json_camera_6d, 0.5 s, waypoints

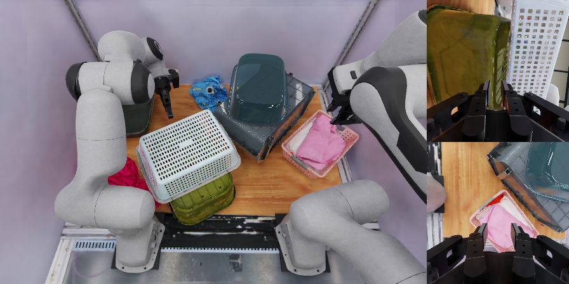R 354 -82 678, -4 35 93, -6 -93 35, 34. L -184 -122 979, 31 93 -22, 14 -27 -95, 17. Camera 953, -1 -50 -86
{"right": {"position": [0.354, -0.082, 0.678], "rotation": [-0.997, 0.043, -0.058, -0.061, -0.934, 0.351], "gripper": 0.034}, "left": {"position": [-0.184, -0.122, 0.979], "rotation": [0.942, -0.263, 0.209, 0.137, -0.269, -0.953], "gripper": 0.017}}

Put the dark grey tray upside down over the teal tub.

{"right": {"position": [0.354, -0.082, 0.678], "rotation": [-0.997, 0.044, -0.059, -0.061, -0.934, 0.351], "gripper": 0.034}, "left": {"position": [-0.185, -0.122, 0.960], "rotation": [0.947, -0.268, 0.175, 0.111, -0.239, -0.965], "gripper": 0.017}}
